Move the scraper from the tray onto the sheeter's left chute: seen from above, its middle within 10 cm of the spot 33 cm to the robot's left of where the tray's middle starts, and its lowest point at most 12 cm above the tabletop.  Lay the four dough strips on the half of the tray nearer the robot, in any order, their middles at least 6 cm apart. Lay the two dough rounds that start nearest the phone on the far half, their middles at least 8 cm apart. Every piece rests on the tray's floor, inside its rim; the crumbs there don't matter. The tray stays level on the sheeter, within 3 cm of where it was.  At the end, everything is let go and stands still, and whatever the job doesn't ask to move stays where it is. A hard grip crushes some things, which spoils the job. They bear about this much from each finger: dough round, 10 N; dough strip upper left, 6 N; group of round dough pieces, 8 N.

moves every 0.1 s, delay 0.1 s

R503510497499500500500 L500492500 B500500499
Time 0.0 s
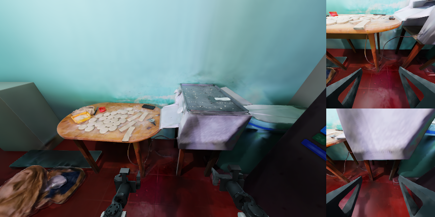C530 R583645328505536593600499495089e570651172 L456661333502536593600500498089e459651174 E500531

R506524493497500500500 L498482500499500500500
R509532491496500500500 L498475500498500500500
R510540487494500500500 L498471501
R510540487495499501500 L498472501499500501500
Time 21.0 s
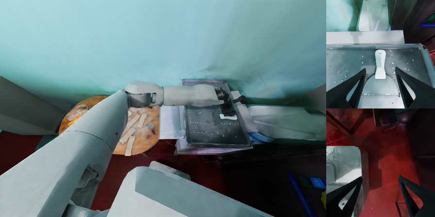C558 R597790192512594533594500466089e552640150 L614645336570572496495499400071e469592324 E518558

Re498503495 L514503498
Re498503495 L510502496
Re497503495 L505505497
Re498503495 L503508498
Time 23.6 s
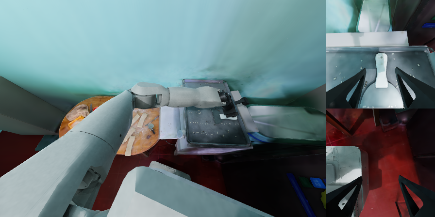C558 R597790192512594533594500466089e552640150 L618648336571571496495500400071e474593322 E518558

L504526496
L503523494
L502516497
L502512500
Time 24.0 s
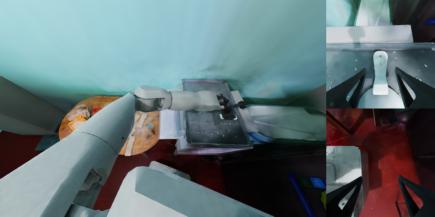C558 R597790192512594533594500466089e552640150 L620657335570571496495500400071e476596320 E518558

L501511500e502511493
L501509500e502512493
L500509498
L499510497
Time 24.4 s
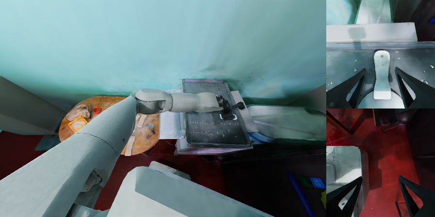C558 R597790192512594533594500466089e552640150 L620660335571571496495500400071e477599318 E518558

L499509499
L500508500
L500506500
L500504499
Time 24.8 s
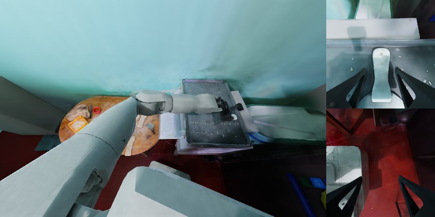C558 R597790192512594533594500466089e552640150 L620663335570571496495500400071e477600317 E518558

hold
hold
hold
L501500500500500500462
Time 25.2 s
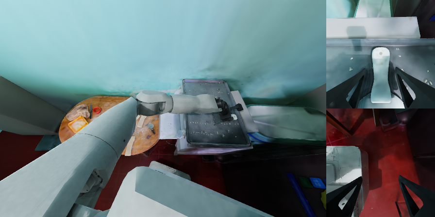C558 R597790192512594533594500466089e552640150 L620663335570571496495500400071e477600317 E518558

L501500499500501500462
L500500500500500500477
L500501501500500500490
L500501500500500500490
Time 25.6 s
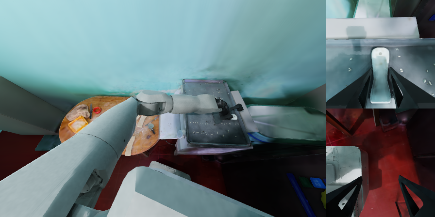C558 R597790192512594533594500466089e552640150 L620663335570571496494500400044e477599317 E518558

L500500501500500500490
L500493500
L500486500
L500478500
L500471503
L499471505e494496505
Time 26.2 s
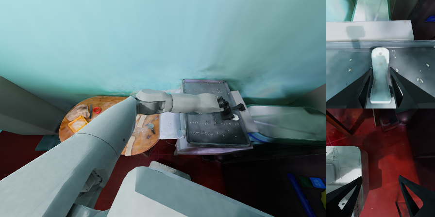C558 R597790192512594533594500466089e552640150 L620659333570572495493499400044e477598318 E518558

L499475504e495497504
L499488502
L498498500
L498501501
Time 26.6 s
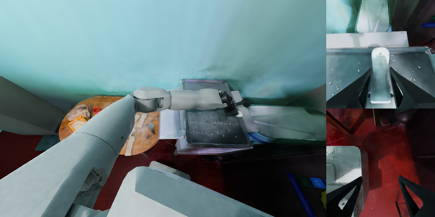C558 R597790192512594533594500466089e552640150 L620650334570571496494500400044e476597319 E518558

hold
hold
hold
hold
hold
